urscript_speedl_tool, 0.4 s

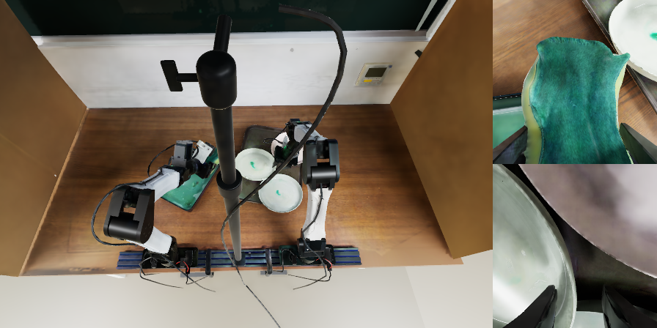R 133 961 544, -35 93 -13, 92 31 -23, 29. L -156 896 526, 42 70 58, 81 0 -58, 59. Camera 1000, 0 87 50, 100 0 0

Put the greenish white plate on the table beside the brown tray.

speedl(in_tool([0.001, 0.001, -0.002, 0.00, 0.01, 0.01]), a=5) # right
rq_move(175) # right
speedl(in_tool([0.000, 0.000, 0.000, 0.00, 0.00, 0.00]), a=5) # left
rq_move(203) # left
